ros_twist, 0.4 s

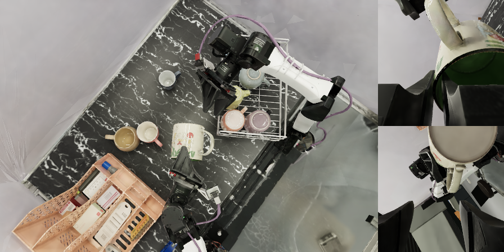R 321 -87 338, 2 91 -40, -46 -35 -81, 60. L 301 57 301, 26 -97 3, -12 -7 -99, 6. Camera 278 68 1057, 9 -10 -99, -78 -62 0

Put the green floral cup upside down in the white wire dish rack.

right_twist: {linear: {x: 0.001, y: -0.001, z: -0.001}, angular: {x: 0.00, y: 0.00, z: 0.00}}
right_gripper: {position: 0.060}
left_twist: {linear: {x: 0.001, y: 0.000, z: 0.004}, angular: {x: -0.01, y: 0.01, z: -0.01}}
left_gripper: {position: 0.000}
